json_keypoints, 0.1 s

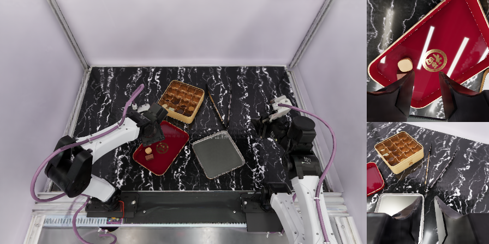R 248 -238 247, 88 41 -25, 43 -90 0, 22. L 243 151 79, 41 4 -91, 35 -93 11, 39. Camera -186 22 938, 52 0 -86, 1 -100 0
{"right": {"points": [143.0, -287.4, 276.7, 239.3, -218.9, 247.2, 257.2, -256.9, 247.2]}, "left": {"points": [194.2, 145.5, 187.9, 253.9, 123.3, 81.9, 232.9, 178.4, 75.2]}}

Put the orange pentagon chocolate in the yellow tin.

{"right": {"points": [143.1, -287.4, 276.6, 239.4, -218.9, 247.2, 257.2, -256.6, 247.2]}, "left": {"points": [185.6, 156.8, 178.5, 252.9, 141.0, 76.0, 225.4, 193.4, 67.3]}}
